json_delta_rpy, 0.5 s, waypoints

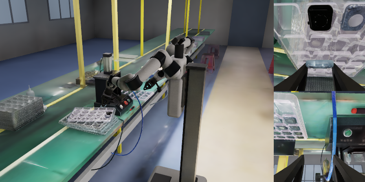R 325 -299 152, 69 -1 -72, 0 100 -1, 44. L 489 156 155, 36 13 -92, -34 94 0, 38. Camera -353 1619 867, 35 -87 -34, -93 -37 0

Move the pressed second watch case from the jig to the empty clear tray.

{"right": {"position": {"x": 0.1, "y": 0.0, "z": 0.1}, "grip": 0.50}, "left": {"position": {"x": 11.0, "y": 9.3, "z": -13.2}, "rotation": {"roll": 0.1, "pitch": -0.6, "yaw": -0.1}, "grip": 0.35}}
